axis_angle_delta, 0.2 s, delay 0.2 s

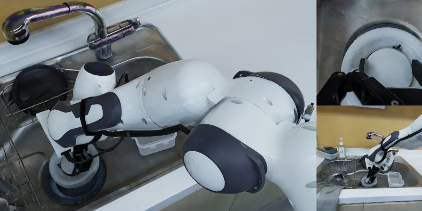R 657 295 170, -2 40 -92, 100 2 -2, 73. Camera 91 341 1153, 50 -30 -81, -51 -86 0

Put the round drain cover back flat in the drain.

position: 1.1 0.5 -3.9; rotation: 0.89 -0.31 -0.32 2.8; gripper: 3.3
